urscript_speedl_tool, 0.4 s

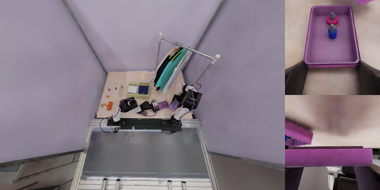R 339 902 348, -37 90 -25, 80 17 -58, 79. L 157 944 348, 96 19 23, 23 -2 -97, 78. Camera 962, -3 88 47, 100 3 0

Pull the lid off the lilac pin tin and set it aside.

speedl(in_tool([0.008, 0.020, 0.007, -0.12, 0.04, -0.02]), a=5) # right
rq_move(89) # right
speedl(in_tool([-0.002, -0.005, 0.000, 0.01, 0.00, 0.00]), a=5) # left
rq_move(87) # left
